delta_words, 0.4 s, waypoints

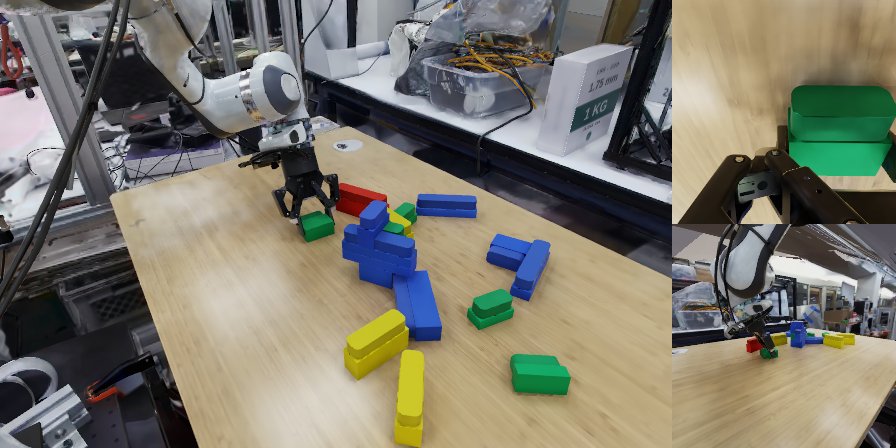R -72 476 718, 19 91 -37, 89 0 46, 63. Camera 494, -4 55 83, 100 6 0

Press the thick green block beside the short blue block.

R right 7 up 42 near 7 tipaway 4 ccw 2 tipleft 6 close 15
